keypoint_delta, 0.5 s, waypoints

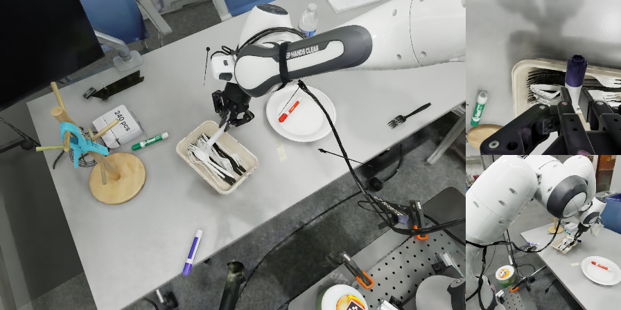R -26 734 466, -31 92 -24, 78 10 -61, 16. Camera 827, 0 89 45, 100 0 0

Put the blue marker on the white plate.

R695500582526505482500499501
